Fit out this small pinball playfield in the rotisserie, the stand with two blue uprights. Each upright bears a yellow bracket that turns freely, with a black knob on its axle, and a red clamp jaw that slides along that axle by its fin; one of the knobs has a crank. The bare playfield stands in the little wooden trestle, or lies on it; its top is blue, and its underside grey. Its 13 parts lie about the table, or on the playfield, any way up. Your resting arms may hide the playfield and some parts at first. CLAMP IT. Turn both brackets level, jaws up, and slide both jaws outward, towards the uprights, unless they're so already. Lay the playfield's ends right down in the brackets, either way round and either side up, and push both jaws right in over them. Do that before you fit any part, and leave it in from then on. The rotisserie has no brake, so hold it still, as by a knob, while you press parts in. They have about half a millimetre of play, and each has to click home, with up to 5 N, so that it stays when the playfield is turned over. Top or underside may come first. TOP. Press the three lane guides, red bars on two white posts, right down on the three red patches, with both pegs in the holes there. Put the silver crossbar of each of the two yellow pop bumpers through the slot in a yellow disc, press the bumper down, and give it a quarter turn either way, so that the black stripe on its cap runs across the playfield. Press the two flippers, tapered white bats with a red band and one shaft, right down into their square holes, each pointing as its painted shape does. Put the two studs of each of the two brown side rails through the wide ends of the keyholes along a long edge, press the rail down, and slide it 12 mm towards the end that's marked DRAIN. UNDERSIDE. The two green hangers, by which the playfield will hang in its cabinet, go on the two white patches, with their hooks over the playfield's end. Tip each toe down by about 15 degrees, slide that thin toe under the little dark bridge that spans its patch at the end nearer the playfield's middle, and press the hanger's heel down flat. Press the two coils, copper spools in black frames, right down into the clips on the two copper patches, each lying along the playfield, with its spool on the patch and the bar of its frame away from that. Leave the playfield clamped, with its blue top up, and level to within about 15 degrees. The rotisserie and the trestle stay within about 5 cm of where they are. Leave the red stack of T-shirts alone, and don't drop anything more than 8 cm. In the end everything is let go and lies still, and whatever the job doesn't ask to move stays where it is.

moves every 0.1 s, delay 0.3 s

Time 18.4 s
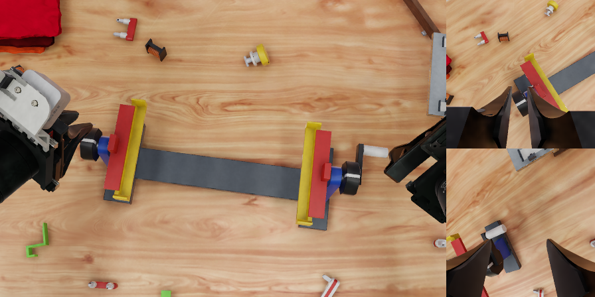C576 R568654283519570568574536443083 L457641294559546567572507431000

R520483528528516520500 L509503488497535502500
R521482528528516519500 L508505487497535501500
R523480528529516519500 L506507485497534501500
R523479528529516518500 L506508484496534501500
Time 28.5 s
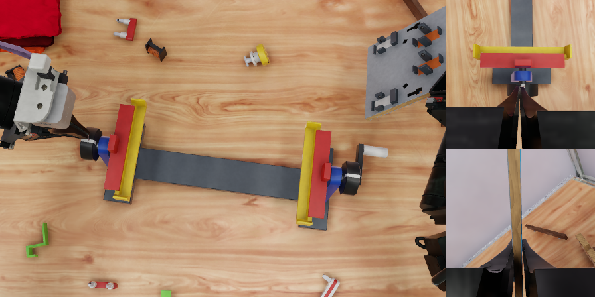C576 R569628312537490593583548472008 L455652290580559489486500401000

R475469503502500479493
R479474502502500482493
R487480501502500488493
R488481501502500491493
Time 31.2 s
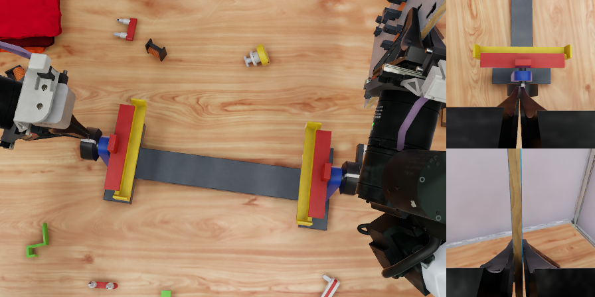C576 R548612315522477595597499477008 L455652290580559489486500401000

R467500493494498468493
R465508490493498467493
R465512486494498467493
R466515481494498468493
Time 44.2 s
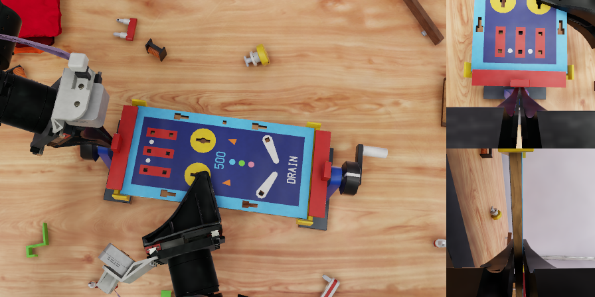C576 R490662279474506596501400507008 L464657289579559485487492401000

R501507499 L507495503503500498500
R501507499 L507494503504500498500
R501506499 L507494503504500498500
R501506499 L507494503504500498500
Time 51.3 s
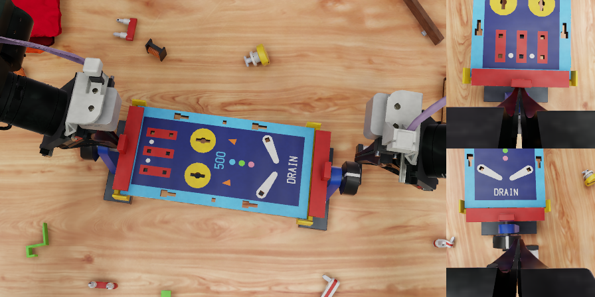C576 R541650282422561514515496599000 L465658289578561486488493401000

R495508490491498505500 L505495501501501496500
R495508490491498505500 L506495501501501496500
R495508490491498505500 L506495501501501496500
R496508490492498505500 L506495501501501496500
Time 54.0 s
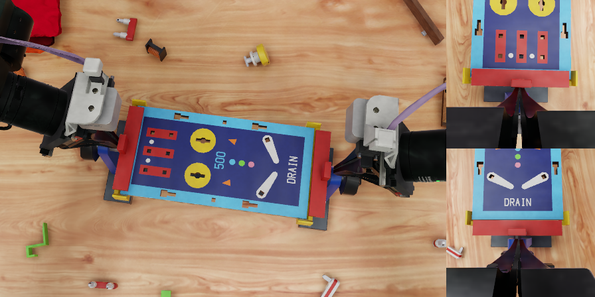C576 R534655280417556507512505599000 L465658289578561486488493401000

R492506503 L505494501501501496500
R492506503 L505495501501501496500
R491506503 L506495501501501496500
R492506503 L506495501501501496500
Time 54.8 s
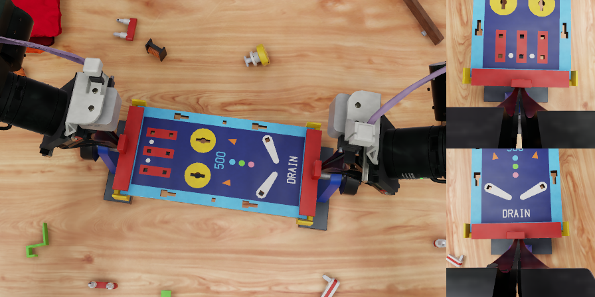C576 R531655281418557508514506599000 L465658289578561486488493401000

R493505502 L505495501501501496500
R493503502 L505495501501501496500
R494501501 L506495501501501496500
R494500501502498502500 L506495501501501496500
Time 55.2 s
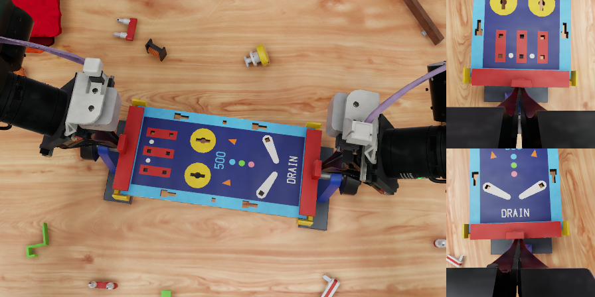C576 R531656281419559509516506599000 L465658289578561486488493401000

R494499501502498503500 L505495501501501496500
R494498500501498503500 L505495501501501496500
R494497500501497503500 L505495501501501496500
R494497500501497503500 L506495501501501496500
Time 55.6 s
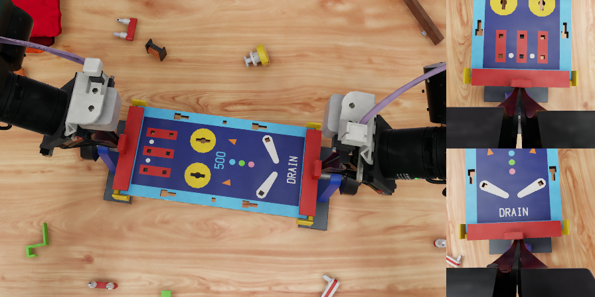C576 R531657281420560510516505599000 L465658289578561486488493401000

R494497500501497503500 L505495501501501496500
R494496500501497503500 L505495501501501496500
R494495500501497503500 L505495501501501496500
R494495500501497503500 L505495501501501496500
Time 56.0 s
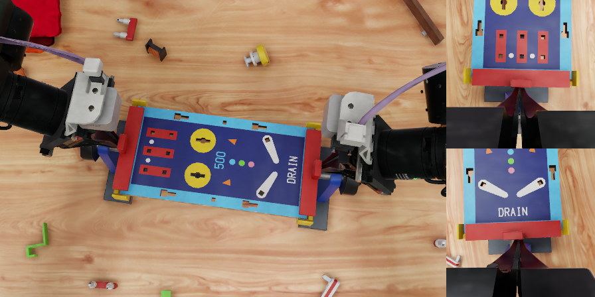C576 R531658281420560510516506599000 L465658289578561486488493401000

R502493498502497503500 L497492502501501496500
R510491497502497503500 L489490504501501496500
R515481497501498503500 L483478505501500496500
R521470496500498503500 L478466507500499497500
R531461500500500499500 L479464514497492500500
R540457504501501494500 L479469518493485505500
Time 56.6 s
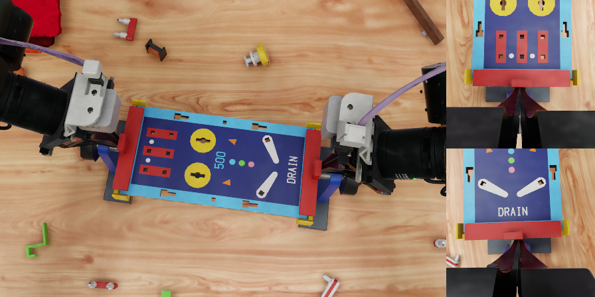C576 R531657281419558508513505599000 L465654290579559487485498401000

R547476504499501487500 L484485520489480509500
R551497502496501482500 L488494522487476511500
R546512497494501482500 L488502520489478511500
R546525494494501481534 L487505524492478513500
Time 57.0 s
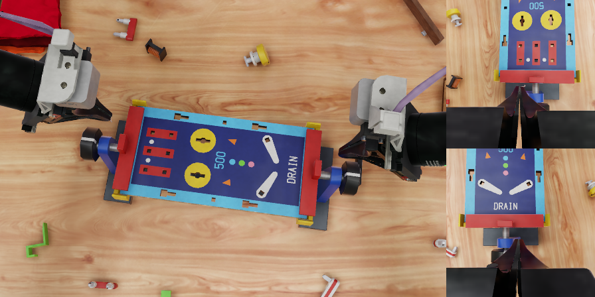C576 R539645287420559512513498599000 L464643296582558495494500400000

R545529494496501481534 L487504527494478514500
R545531496497501482529 L486503530496478514500
R538525495496501485500 L487503536497474515500
R530519492495501488500 L488506541496471516500
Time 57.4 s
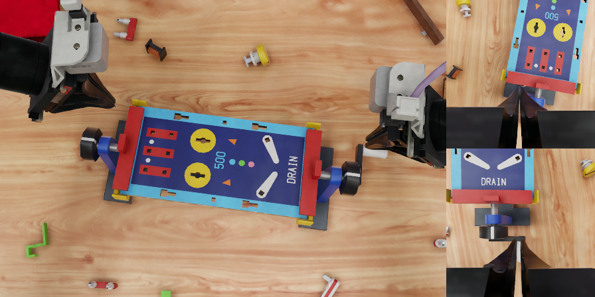C576 R546650288427567510512498599031 L466643299580561501507492401000

R523509491496501491500 L488512545496468517500
R520504490497502493500 L488518549496467517500
R518503490496502494500 L487533552496466517540
R518503490496502494500 L485545553495465518540
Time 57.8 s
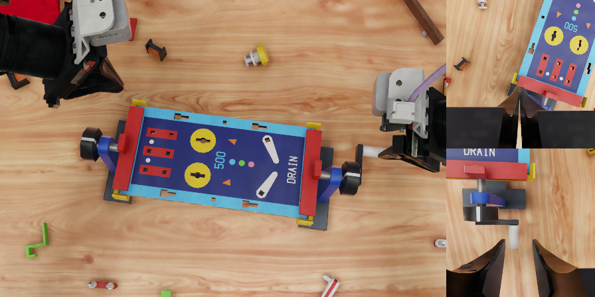C576 R551656290432573510511497599033 L470641307573567514527491404000

R516503489496502495500 L481541545496470516540
R510501489496501496500 L480542544497471515513
R505499490497500498500 L480542545499471515509
R501498493 L480539542500473514500
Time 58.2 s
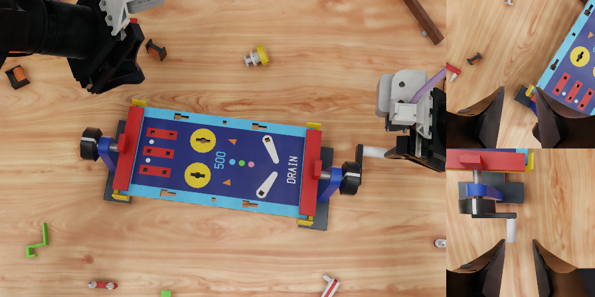C576 R554657289435575510512497599033 L473649315563574523545489411041

R499497496 L481543543499473514500
R499497499 L481540542500473514500
R499497501 L479537543500474514500
R499499501 L478527537502478512500
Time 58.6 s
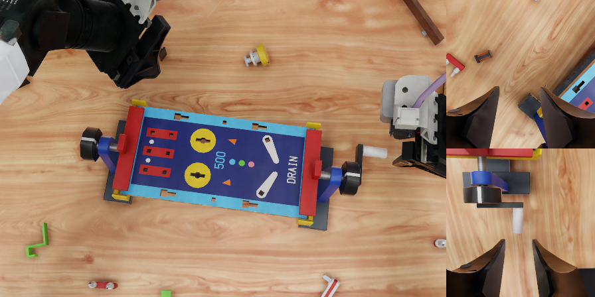C576 R556657287437577508512500599033 L475659322552580530561489422050

L477523535502480511500
L476519532503481511500
L477519532503482510500
L477521529502483510500
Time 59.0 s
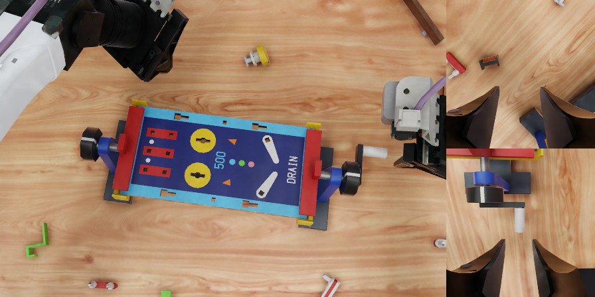C576 R556657287437577508512499599033 L476666326545583534570491429050

L477521526502485510500
L476518526502485510500
L476516526503486510500
L476516526503486510500
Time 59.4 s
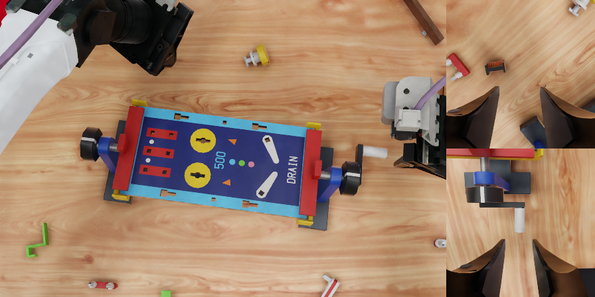C576 R556657287437577508512499599033 L477670330539584537576493435050

L476516525502486510500
R499499502 L475515523502488509500
L475513521502489508500
L474511517502490508500
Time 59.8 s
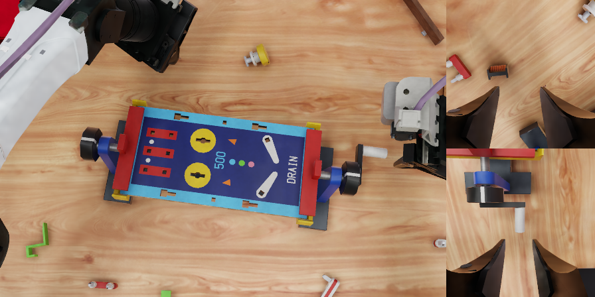C576 R556657287437577508512499599033 L477672332536585538579494439050

L474510517502490508500
L473510517502491508500
L473510517502491508500
L477509515502492508500
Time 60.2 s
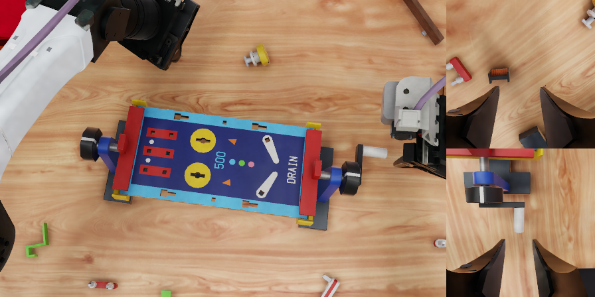C576 R556657287437577508512499599033 L477672333535585539580494440050

L480507512502493507500
L483503509502494505500
L489499506502496503500
L495498503
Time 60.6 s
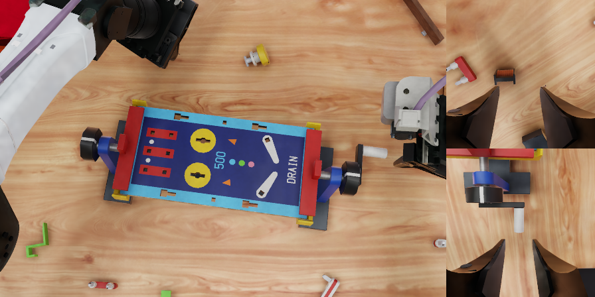C576 R556657287437577508512499599033 L474675335529587541583499444050

L500498501
L503498500
L503498499
L503498498
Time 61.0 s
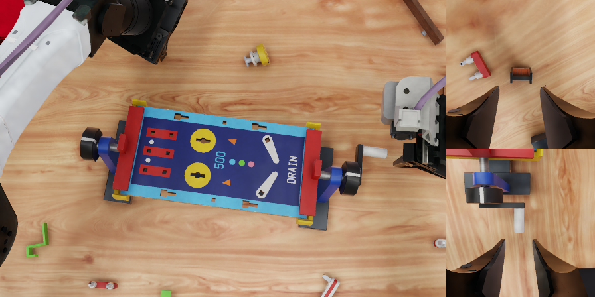C576 R556657287436577508512499599033 L471675337525587543584502446050

L503498498
L503498499
L502499498
L502499498
L502499499
L501499499
R494508501 L502505500500501499500
R489514502499501500500 L503510501501502499500
R487517502 L504513501
R486521499 L503517499
R487522497497501500500 L502517499
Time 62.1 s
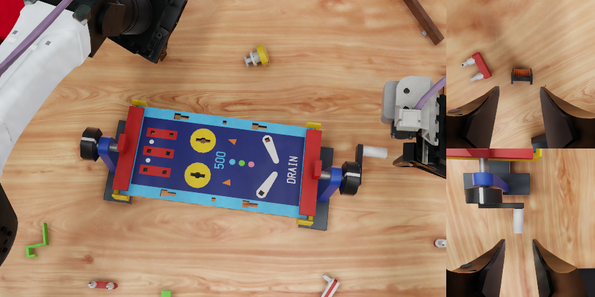C576 R555657289436576510513497599033 L471675338526586544584502446050

R489521497497501500500 L502518498
R491519496497501500500 L501518498
R493516496497501499500 L501519497
R495514496497501499500 L500522496497501501500
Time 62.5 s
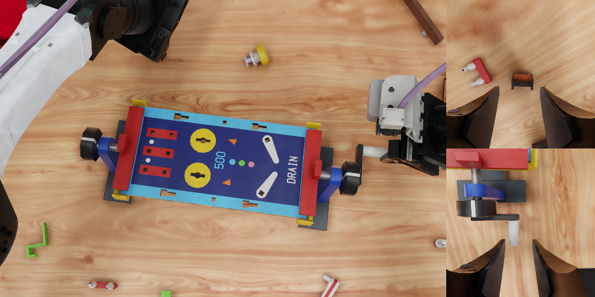C576 R552660289436576510513497599033 L472676339527585546584502446050

R496512494497501499500 L500525496497501501500
R498511493496501499500 L500528496496501501500
R499512492496500499500 L500526496496501501500
R499511492496500499500 L501523496496501501500
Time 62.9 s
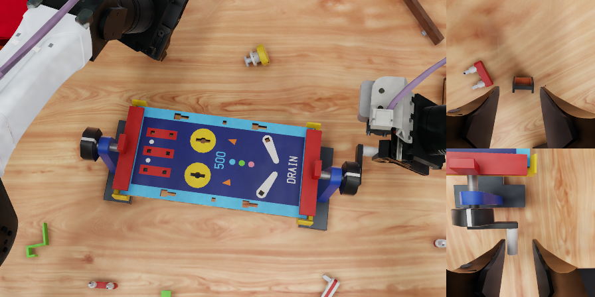C576 R550661290435575511513496599033 L472676340527584547584503446050

R499511492496500499500 L500519495497501501500
R499509493497500499500 L500517495497501501500
R499506496 L500517495497501501500
R500503499 L500516494496501501500
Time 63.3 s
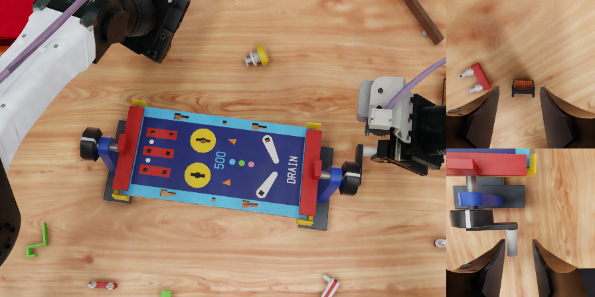C576 R550663289435576510513498599033 L472679340527584547584503446050

L500515494497501501500
L500513495497501501500
L500507496
hold
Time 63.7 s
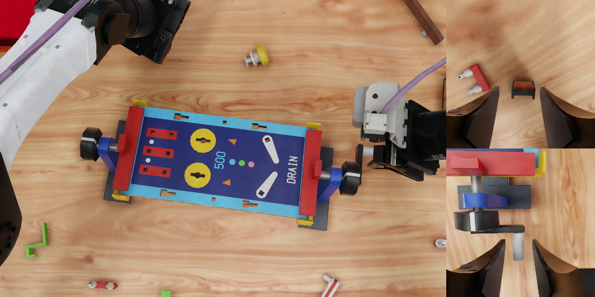C576 R549664288435576509513500599033 L472681340527585546584502446050

L501497501
L501496501
L501496501
L500496501
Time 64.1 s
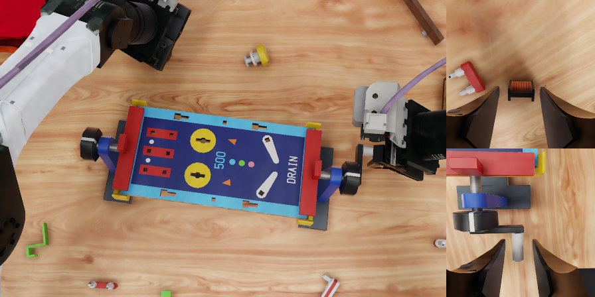C576 R549664288436576509513499599033 L472684338527586544584501446050

L500496501
L500497501
L500497501
L500497501
L500497501
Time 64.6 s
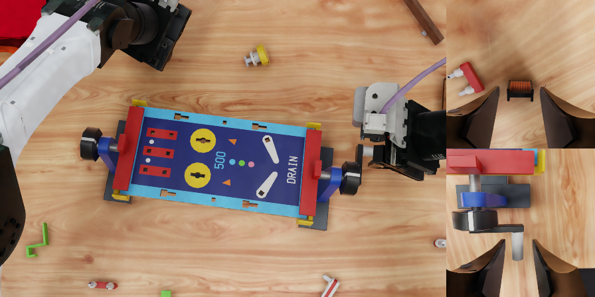C576 R550664288436576509513499599033 L472684338527586544584501446050

R500499500500500500475 L500496501
R500499500500500500475 L500496501
R500499500500500500481 L501495501
R500499501500500500495 L501495501
R500499501500500500495 L501494501
R500499501500500500495 L501494502
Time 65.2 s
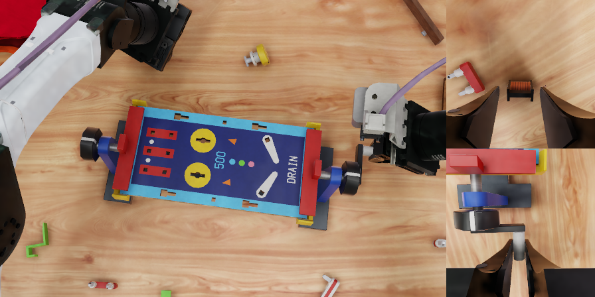C576 R550664288436576509514500599013 L472684338527586544584501446050

R500499501500500500504 L501494501501500500460
L501494501501500500460
L501495501500500500461
L501495501500500500472
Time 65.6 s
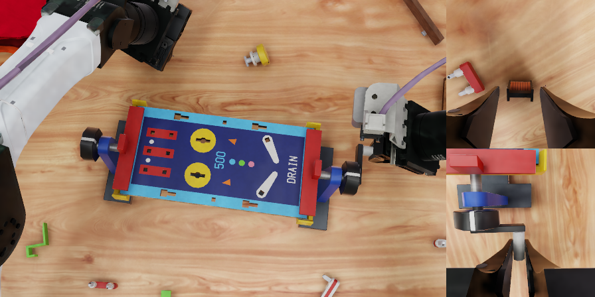C576 R550664288436576509514500599013 L472684338527586544584501446035

L500495501500500500472
L499498500500500500472
L499501498
hold
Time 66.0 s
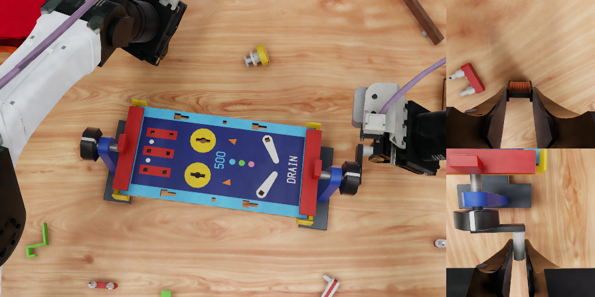C576 R550664288436576509514500599013 L473682339527585544584502446029

hold
hold
hold
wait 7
R500487498
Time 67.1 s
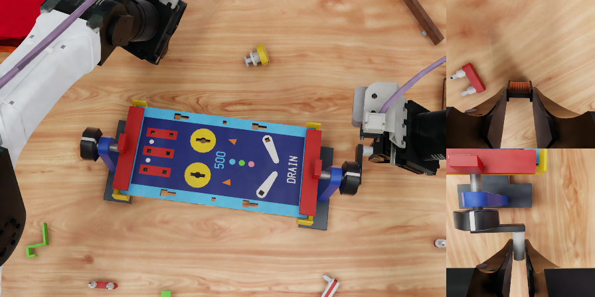C576 R550664288436576508514501599013 L473682339527586544584502446029

R500474495
R498467486
R497464476
R495471465
R494478457
R493495455
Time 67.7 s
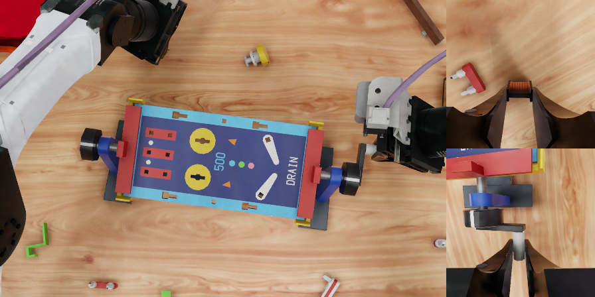C576 R549658287436577508514500599013 L472682339527586544584501446029

R494507459
R495511468
R496517474
R497519480
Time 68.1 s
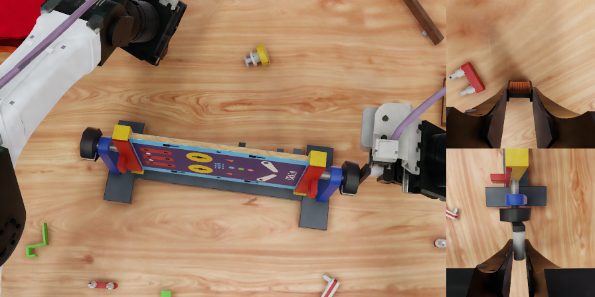C576 R548653275437577510513498599013 L472683338527586544584501446029

R497521482
R498518487
R498517490
R499516493
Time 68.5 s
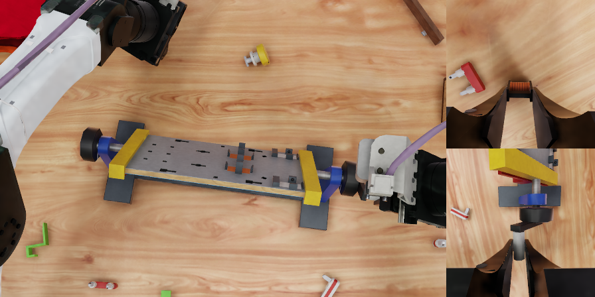C576 R547656270437577510513498599013 L472683338527586544584501446029

R499517494
R499515496
R499515497
R500515498
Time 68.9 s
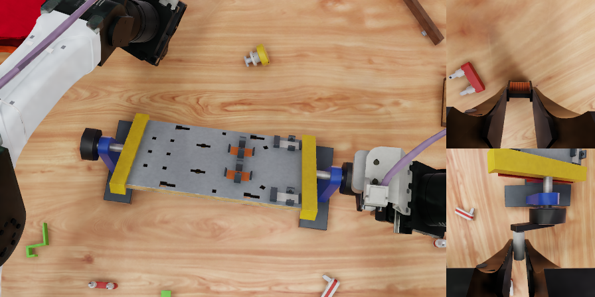C576 R547659268436577508513501599013 L472683338527586544584501446029

R500514499
R500512499
R500509500
R500508500
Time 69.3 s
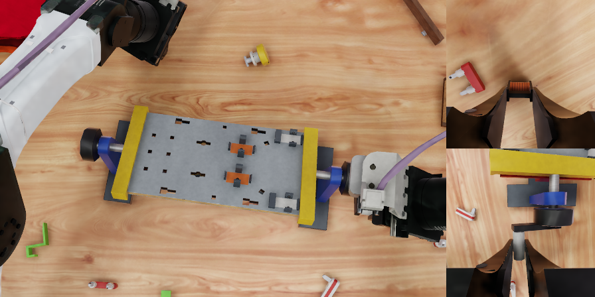C576 R547661267436577507513502599013 L472683338527586544584501446029

R500507500
R500507500
R500506501
R500502501
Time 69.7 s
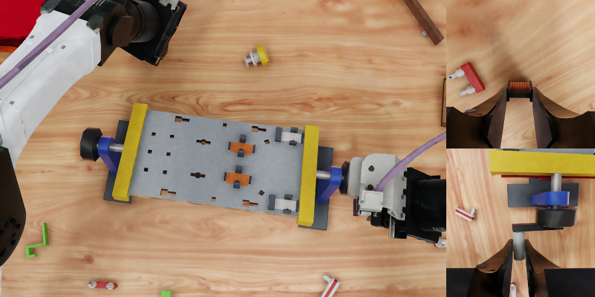C576 R547662267436577508513501599013 L472683338527586544584501446029

hold
hold
hold
R500500501 L500486500
